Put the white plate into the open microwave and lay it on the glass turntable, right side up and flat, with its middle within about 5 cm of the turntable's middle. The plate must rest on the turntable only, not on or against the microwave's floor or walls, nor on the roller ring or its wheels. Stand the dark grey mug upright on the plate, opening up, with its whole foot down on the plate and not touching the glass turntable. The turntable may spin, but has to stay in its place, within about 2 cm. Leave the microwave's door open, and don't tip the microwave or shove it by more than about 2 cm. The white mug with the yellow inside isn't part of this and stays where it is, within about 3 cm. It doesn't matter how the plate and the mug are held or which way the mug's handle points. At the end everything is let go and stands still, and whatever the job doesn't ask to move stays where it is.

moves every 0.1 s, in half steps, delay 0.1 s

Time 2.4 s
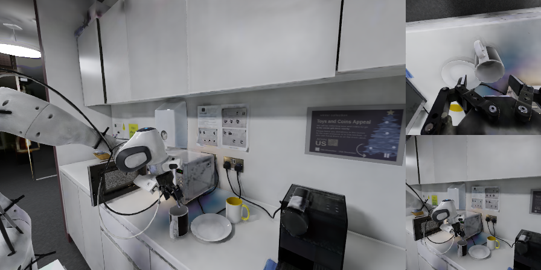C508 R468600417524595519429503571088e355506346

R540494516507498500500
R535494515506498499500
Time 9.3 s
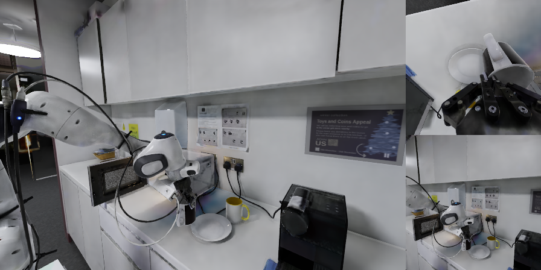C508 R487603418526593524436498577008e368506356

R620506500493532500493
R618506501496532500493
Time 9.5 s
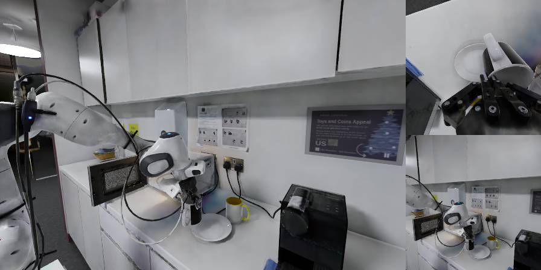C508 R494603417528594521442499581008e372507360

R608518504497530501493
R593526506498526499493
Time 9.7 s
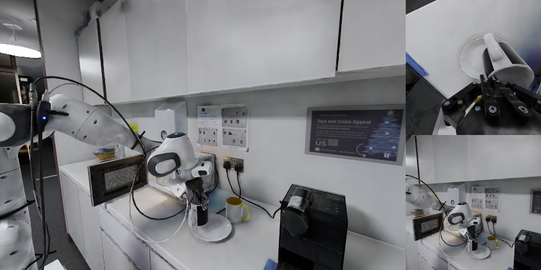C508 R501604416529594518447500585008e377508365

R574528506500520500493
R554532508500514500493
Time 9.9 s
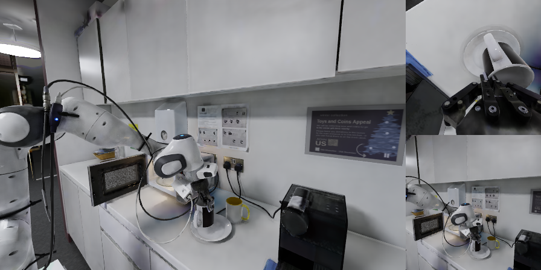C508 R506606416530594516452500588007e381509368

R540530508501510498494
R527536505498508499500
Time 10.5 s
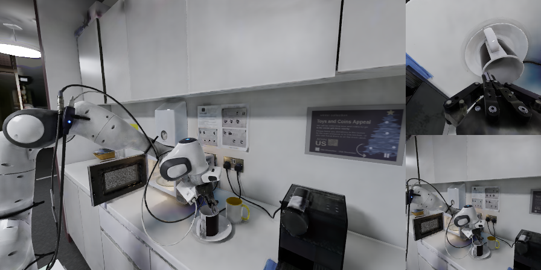C508 R510610416529594516455499589000e384511372

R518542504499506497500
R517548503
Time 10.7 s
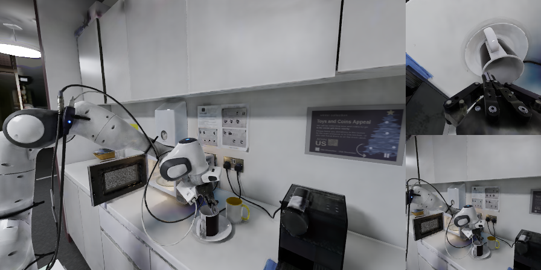C508 R510610417530594516455499589000e385511372

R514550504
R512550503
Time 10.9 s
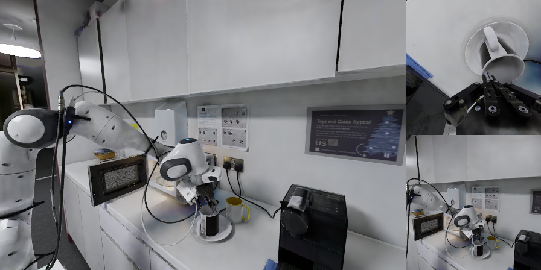C508 R511610417530594516455499589000e385512372

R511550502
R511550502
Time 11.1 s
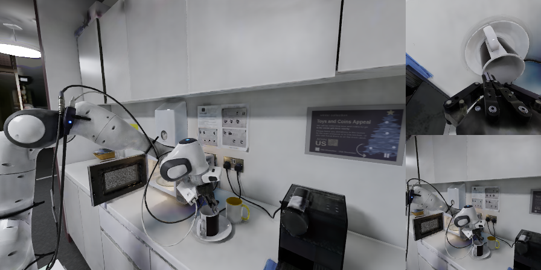C508 R511610417531594516456499590000e385512372

R511550502
R511550502
R511550502
R510550504
R510550504
R510550504
R510550504
R510550504
R510550504
R510550504
R500500500500500500500
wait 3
R499470497503500502500
R500438493507500504500
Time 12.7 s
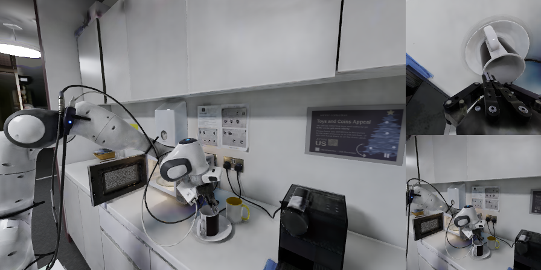C508 R511610417531594516456499590000e385511372

R501438479518502513514
R500448467529502521506
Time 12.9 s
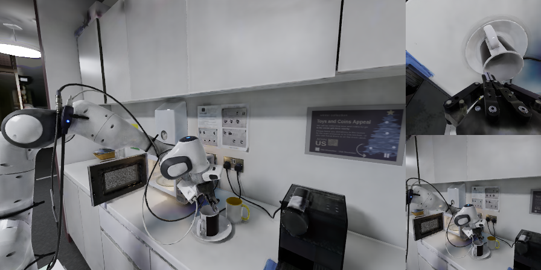C508 R511606416530594518456497590001e384511371

R502474456535502527508
R506492452537502528500
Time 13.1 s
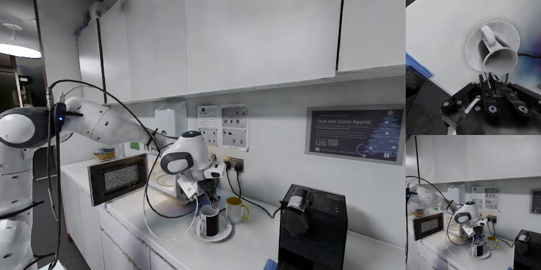C508 R511602413524594525457487589009e384510368

R509504456539502529508
R514510459537502528500
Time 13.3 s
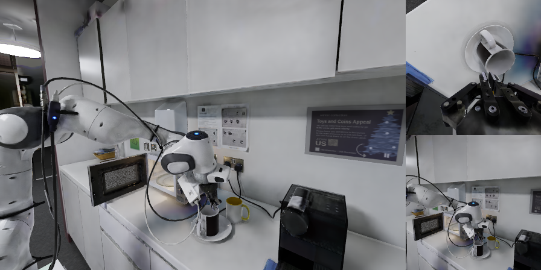C508 R510600409517592535459474588011e384510367

R520520461536504529507
R524528461536504529500
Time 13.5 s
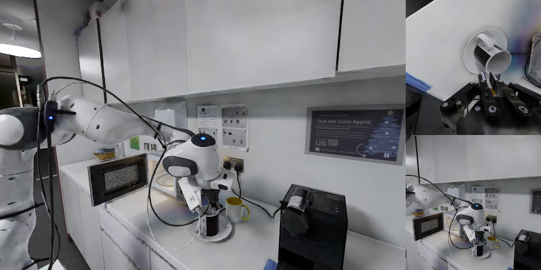C508 R509599406511589545462462584015e387511365

R525538464536504529507
R527548465536504529500
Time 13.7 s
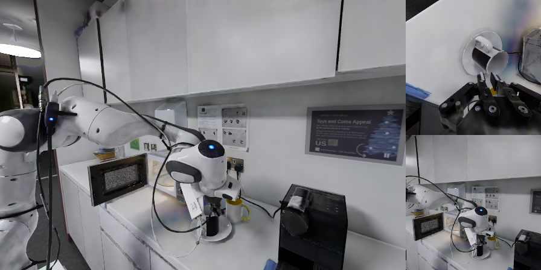C508 R509600403505584554466450580019e390513365

R526564469535504531505
R526578474535504531500
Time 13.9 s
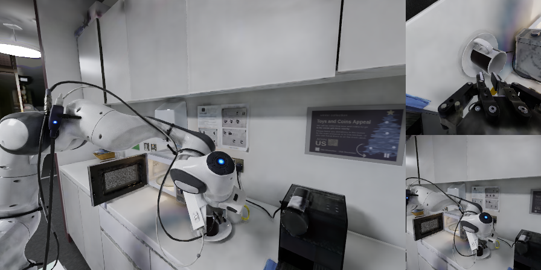C508 R509602400499578563470440574022e395515364

R525596483531504529500
R522602490526502526500
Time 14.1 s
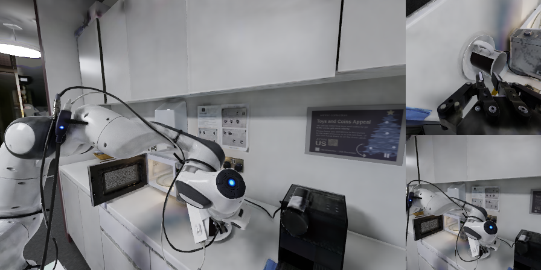C508 R509606398494571570475431568025e401518364

R521598497521502523500
R521572501512502515500
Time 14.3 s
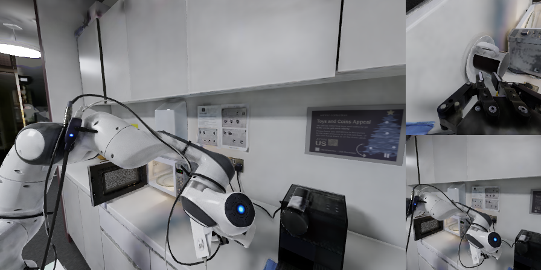C508 R510612397490565576480424562025e407522364

R518560502509502513500
R515550502507502511500
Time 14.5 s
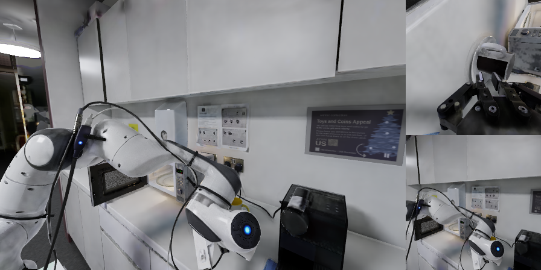C508 R510618398488561578483421559025e411526363

R512546500508502510500
R512546496508502510500
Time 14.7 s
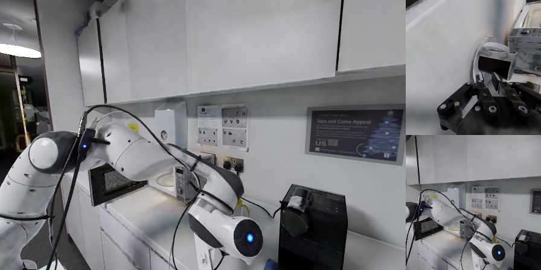C508 R510620398487559580484419557025e413527363

R511546493505502510500
R511544493505502510500
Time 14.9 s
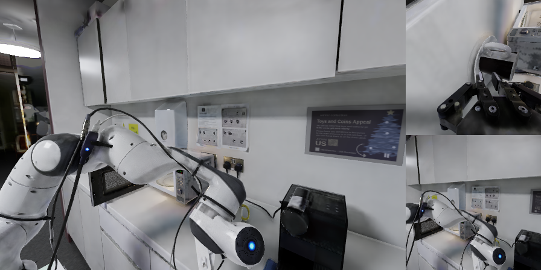C508 R510622398486557581485418555025e415529363

R512542496504502509500
R511540497504502509500
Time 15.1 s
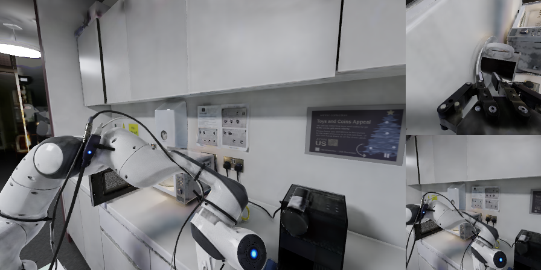C508 R510623398486555582486417554025e416530362

R511540497504502509500
R509534496502502508500
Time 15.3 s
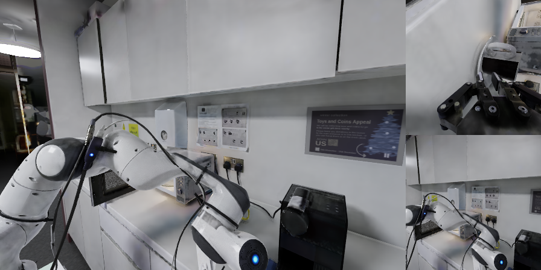C508 R511625398485554583487416552025e417531362

R510530495501502506500
R510526495
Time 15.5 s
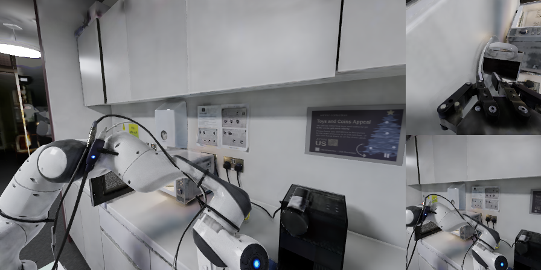C508 R511626399485553583488415552025e418532362

R509522496
R508520495
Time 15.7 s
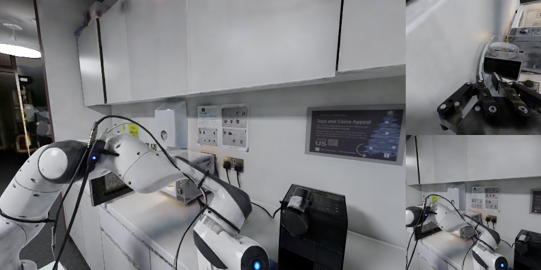C508 R511626398485553584488415551025e418533362

R508520495499502506500
R508520495499502506500
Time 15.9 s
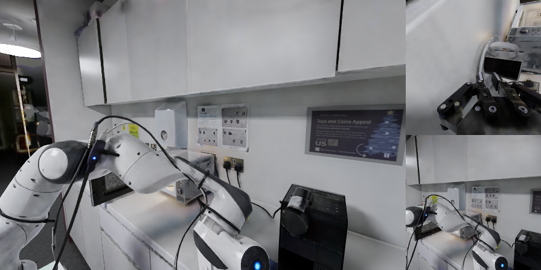C508 R511626398485553584488415551025e419533362

R507516497
R503508499
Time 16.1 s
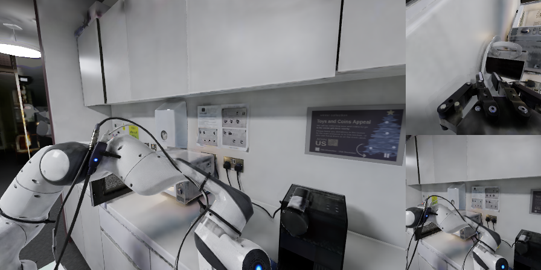C508 R511628398484553584489415551025e420534362

R502500501
R502494501
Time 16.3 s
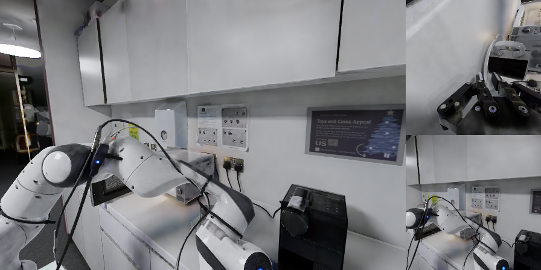C508 R512629398484553584490415552025e420535362

R500494500
R498496499
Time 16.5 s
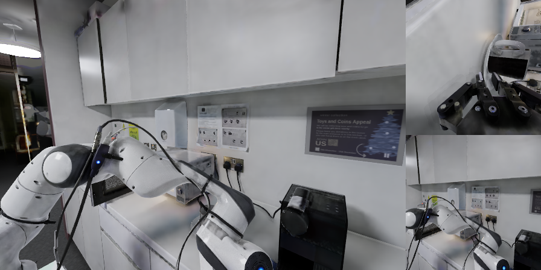C508 R512629398484553584490415552025e421535362

R496498500
R496498500
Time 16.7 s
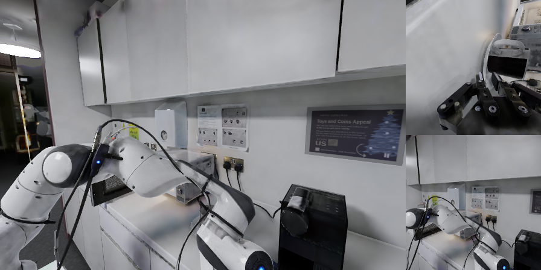C508 R512629398484553583491415552025e421535362

R496498500
R496498500
R496498500
R496498500
R494508506
R494518510
R494528517
R493534522
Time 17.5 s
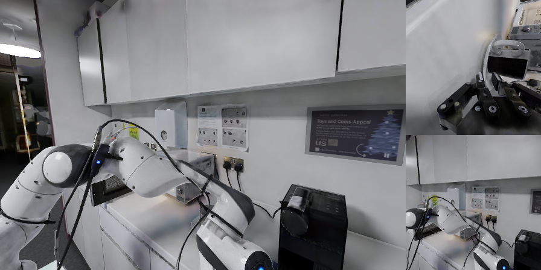C508 R512629399483552584491415552025e421535362

R496534528
R501532532
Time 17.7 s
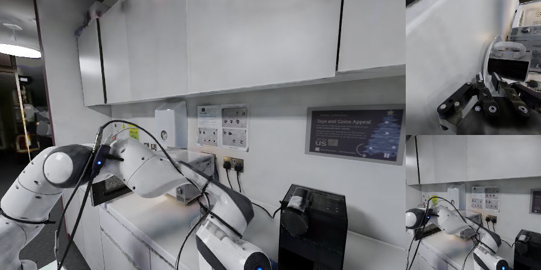C508 R510630400482552584492414551025e421535362

R503526533497502493500
R504522531495504492500
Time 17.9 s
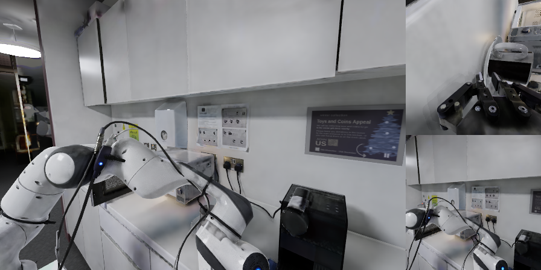C508 R510631402482551584492414550025e421536363

R504520528495504492500
R503516525496504495500
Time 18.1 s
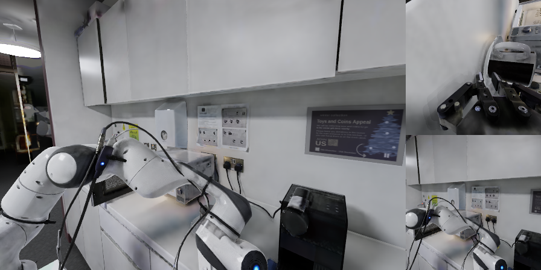C508 R510632404482551584492414550025e421536363

R502512523496502495500
R501512522496504495500
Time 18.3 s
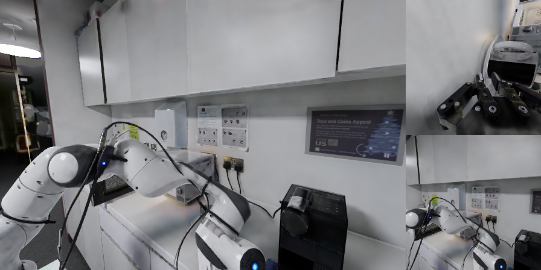C508 R510632406482551584492414550025e421536364

R502512520496504495500
R502512515496504495500
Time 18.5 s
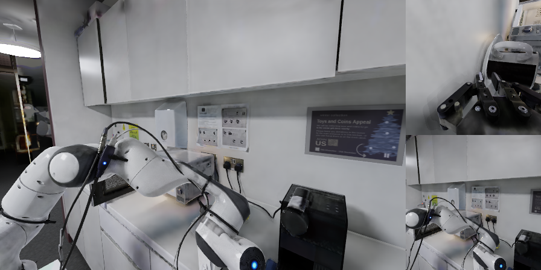C508 R510632407482551584491414550024e421536364

R501512510496504495500
R501512506496504495500
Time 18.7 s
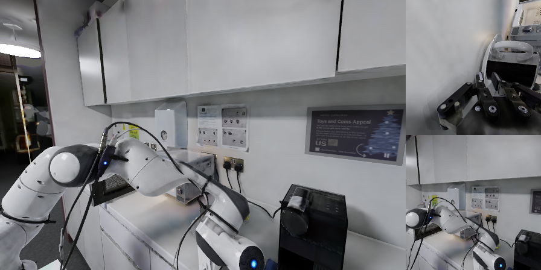C508 R510632408482551584491414550024e421536365

R502512504494504494500
R502512504494504494500
R502512504494504494500
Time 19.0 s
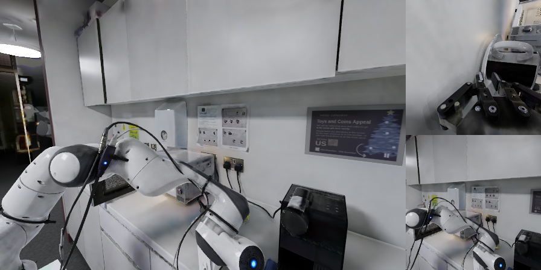C508 R510632408482551584491414550024e421536365

R501512503496504495500
R499512502
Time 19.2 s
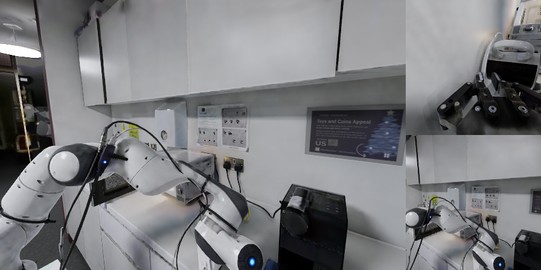C508 R510632409483552584491414551024e420535365

R497512501
R498512499
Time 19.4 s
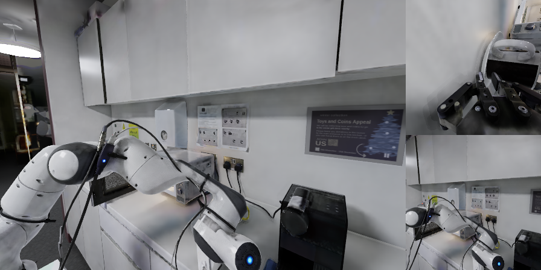C508 R510632409485552584491415552024e419534365

R498512499
R498512499
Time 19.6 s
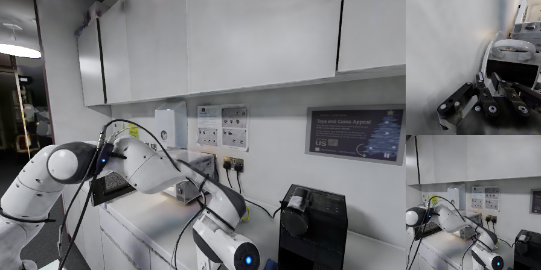C508 R510632409485552584490415552024e419534365

R498512499
R498512499499498502475
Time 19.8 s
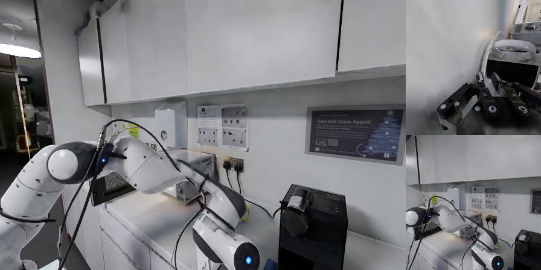C508 R510632409485552584490415552024e419534365

R498512499499498502475
R497510501499498502478
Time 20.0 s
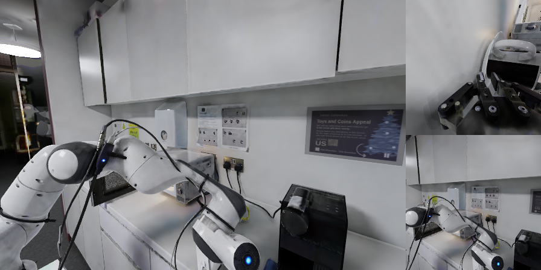C508 R510633409486553584490415552017e419534365

R501500503500498500488
R503492502
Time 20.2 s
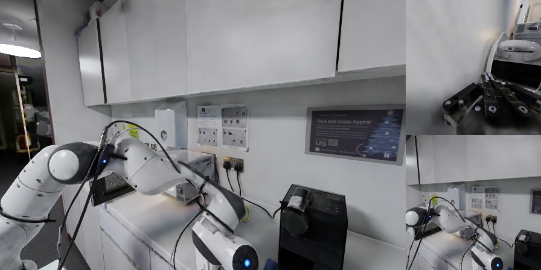C508 R509635408486553584491415552003e419534366

R503494502
R503494502
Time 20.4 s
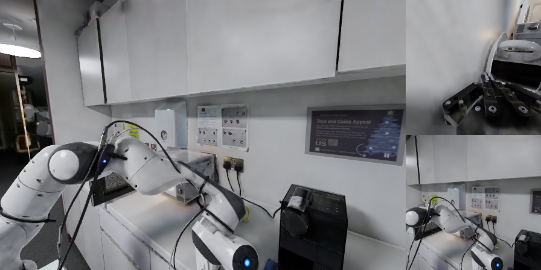C508 R509635409485553584491415552003e419534366

R503494499
R504494498
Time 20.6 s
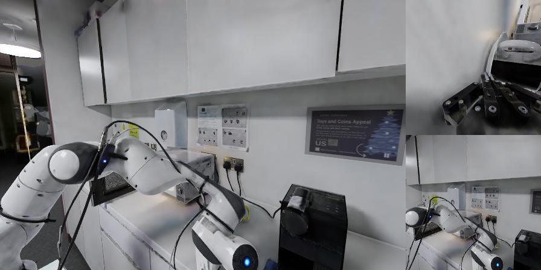C508 R509635409485553583490415552003e419534366

R504494498
R504494498
R495468497
R484442495
R456432498
